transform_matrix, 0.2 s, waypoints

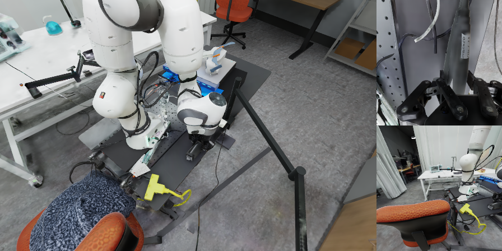R 148 -256 24, -10 12 -99, 4 -99 -13, 48. Camera -241 -487 810, 48 36 -80, 61 -79 1
matrix: 0.994 0.042 -0.102 0.148 0.055 -0.991 0.124 -0.256 -0.096 -0.129 -0.987 0.024; gripper: 0.048

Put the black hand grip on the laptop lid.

matrix: 0.990 0.088 -0.106 0.157 0.100 -0.988 0.118 -0.253 -0.095 -0.128 -0.987 0.052; gripper: 0.007
